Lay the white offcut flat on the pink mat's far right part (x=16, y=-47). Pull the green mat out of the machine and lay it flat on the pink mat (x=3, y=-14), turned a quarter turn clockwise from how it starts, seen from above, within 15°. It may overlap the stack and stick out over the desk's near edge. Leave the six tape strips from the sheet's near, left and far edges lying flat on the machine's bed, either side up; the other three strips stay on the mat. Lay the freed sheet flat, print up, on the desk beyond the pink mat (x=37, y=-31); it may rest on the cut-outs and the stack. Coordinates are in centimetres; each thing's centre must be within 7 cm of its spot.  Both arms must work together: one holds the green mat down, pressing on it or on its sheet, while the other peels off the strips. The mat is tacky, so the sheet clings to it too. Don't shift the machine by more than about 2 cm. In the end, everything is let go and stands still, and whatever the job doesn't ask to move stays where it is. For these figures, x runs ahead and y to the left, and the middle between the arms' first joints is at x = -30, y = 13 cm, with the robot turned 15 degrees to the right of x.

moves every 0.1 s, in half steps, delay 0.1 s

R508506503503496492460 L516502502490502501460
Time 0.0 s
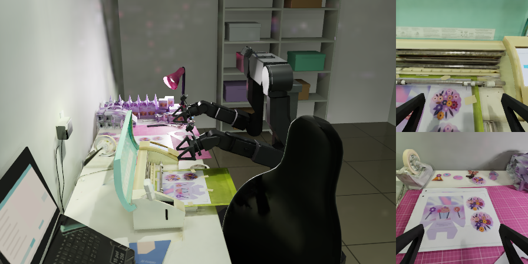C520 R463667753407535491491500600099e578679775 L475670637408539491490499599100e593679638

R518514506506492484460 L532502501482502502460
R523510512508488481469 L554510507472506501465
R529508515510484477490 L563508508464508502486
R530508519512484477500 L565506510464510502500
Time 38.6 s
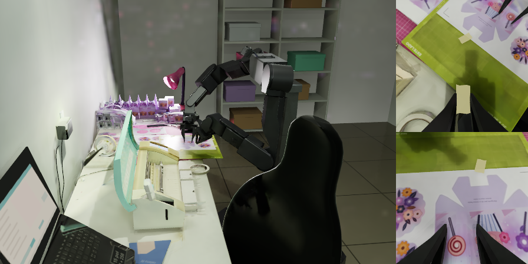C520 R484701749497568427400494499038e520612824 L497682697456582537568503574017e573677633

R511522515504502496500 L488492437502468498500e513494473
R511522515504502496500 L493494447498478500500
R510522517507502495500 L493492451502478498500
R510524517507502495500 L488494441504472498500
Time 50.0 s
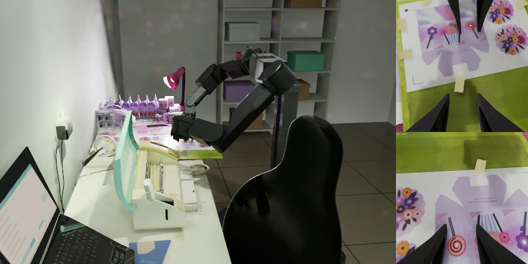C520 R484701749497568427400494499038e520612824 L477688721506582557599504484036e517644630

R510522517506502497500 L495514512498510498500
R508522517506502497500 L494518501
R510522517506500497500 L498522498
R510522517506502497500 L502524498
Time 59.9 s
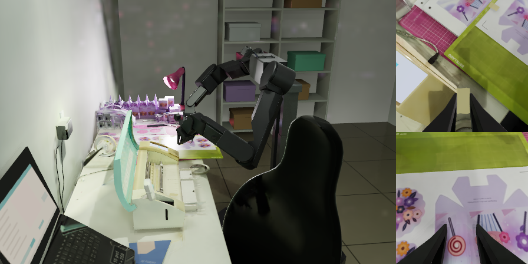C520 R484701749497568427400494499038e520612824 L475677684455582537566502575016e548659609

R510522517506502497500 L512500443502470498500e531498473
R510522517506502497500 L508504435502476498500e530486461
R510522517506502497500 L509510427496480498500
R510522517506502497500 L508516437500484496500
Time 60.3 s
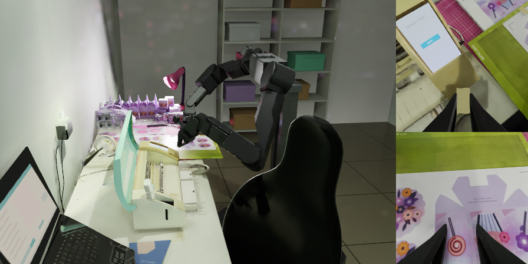C520 R484701749497568427400494499038e520612824 L475676669448581526547502588016e555658604

R510522517506502497500 L508518438502488496500
R510522517506502497500 L503520424498486498500
R510522517506502497500 L503520446498490496500
R510522517506502497500 L507522452501492494500e521482470
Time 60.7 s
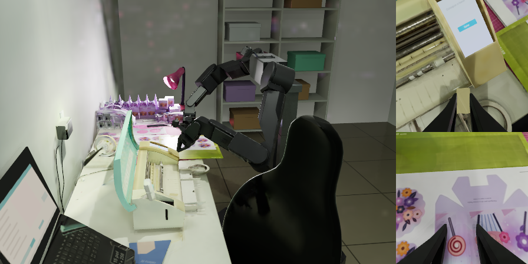C520 R484701749497568427400494499038e520612824 L475676657445581522540502592016e560655597

R510522517506502497500 L502526440500490496500e525478466
R510522517506502497500 L503530412494488495500
R510522517506502497500 L506530440499490494500
R510522517506502497500 L505528448499490494500
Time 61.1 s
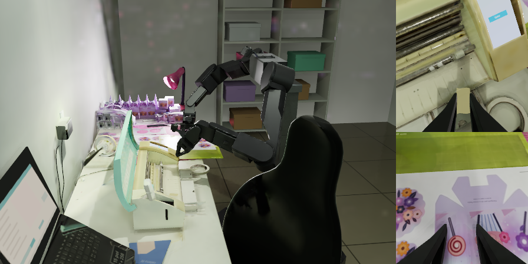C520 R484701749497568427400494499038e520612824 L474678645444581519535502594016e564651592

R510522517506502497500 L504528442501490494500
R510522517506502497500 L502530416499486494500
R510522517506502497500 L504526434499488494500
R510522517506502497500 L506526442498490496500
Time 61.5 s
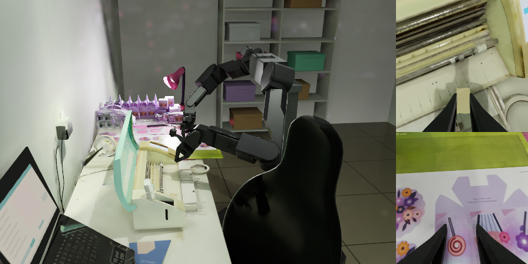C520 R484701749497568427400494499038e520612824 L473680634443581516529502596016e568648588

R510522517506502497500 L504528442500492496500
R510522517506502497500 L506532416499486494500
R510522517506502497500 L506528434499488494500
R510522517506502497500 L508528442499490494500
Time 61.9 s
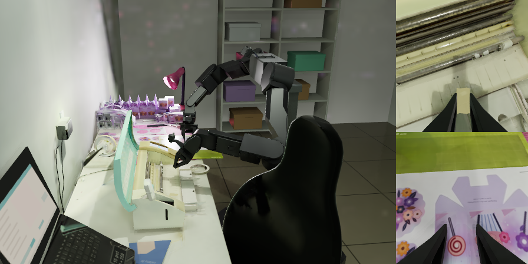C520 R484701749497568427400494499038e520612824 L473681623442581513523502597016e571645585

R510522517506502497500 L504528440501492494500
R510522517506502497500 L504532418499488494500
R510522517506502497500 L507526432498488496500e519496494
R510522517506502497500 L509530449501494494500e514500497
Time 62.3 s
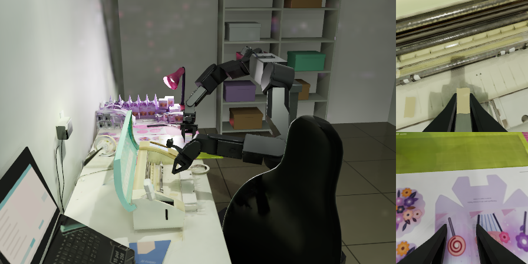C520 R484701749497568427400494499038e520612824 L472683613441580511520501598016e573643582

R510522517506502497500 L506532460501498494500
R510522517506502497500 L505532454501494494500
R510522517506502497500 L503522454500494496500
R510522517506502497500 L504518460
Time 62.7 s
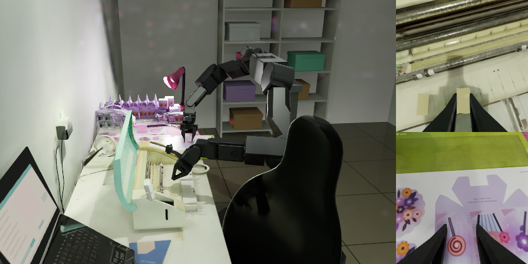C520 R484701749497568427400494499038e520612824 L472686605442581511518500598016e575642581

R510522517506502497500 L505516474
R510522517506502497500 L504520482
R510522517506502497500 L503522488
R510522517506502497500 L505526488
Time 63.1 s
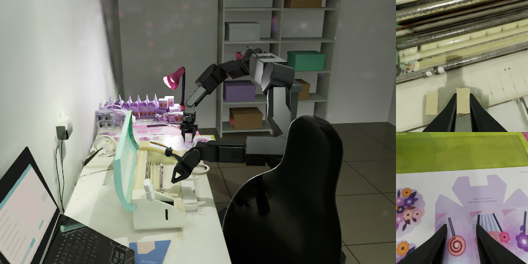C520 R484701749497568427400494499038e520612824 L471688602442581510518500598016e575641581

R510522517506502497500 L505528492
R510522517506502497500 L505530494
R510522517506502497500 L504528496
R510522517506502497500 L506524499
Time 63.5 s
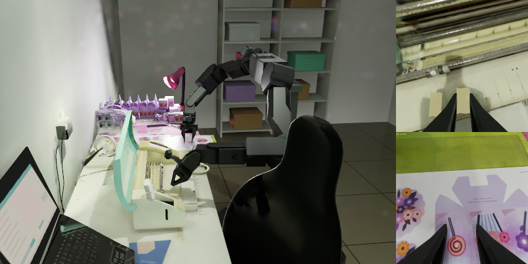C520 R484701749497568427400494499038e520612824 L471689600442581510517500599016e575641581

R510522517506502497500 L506518503
R510522517506502497500 L506518503
R510522517506502497500 L506518505
R510522517506502497500 L506518503
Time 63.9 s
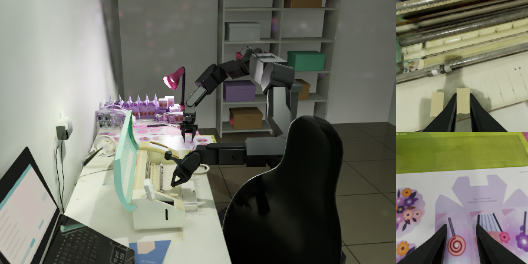C520 R484701749497568427400494499038e520612824 L471690600442581509517501599016e575641581

R510522517506502497500 L506514505
R510522517506502497500 L504510504
R510522517506502497500 L501506506
R510522517506502497500 L502506504
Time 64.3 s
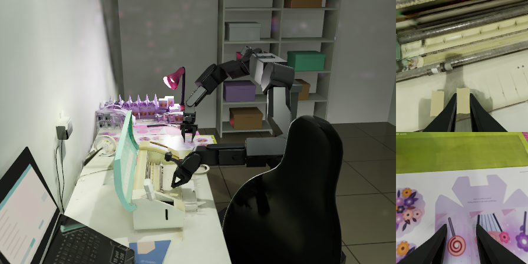C520 R484701749497568427400494499038e520612824 L472691600443581509517501599016e575641581

R510522517506502497500 L502504504
R510522517506502497500 L502504502
R510522517506502497500
R510522517506502497500
R510522517506502497500
R510522517506502497500
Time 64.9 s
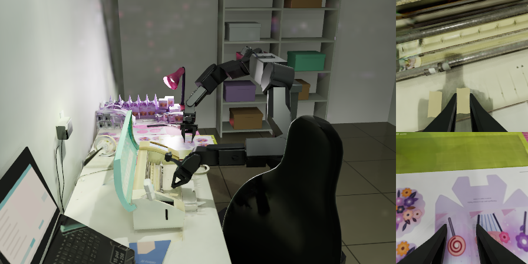C520 R484701749497568427400494499038e520612824 L472691600443582509517500599016e575641581

R510522517506502497500
R510522517506502497500
R510522517506502497500 L500500500500500500530
R510522517506502497500 L500500500500500500530
R510522517506502497500 L500500500500500500519
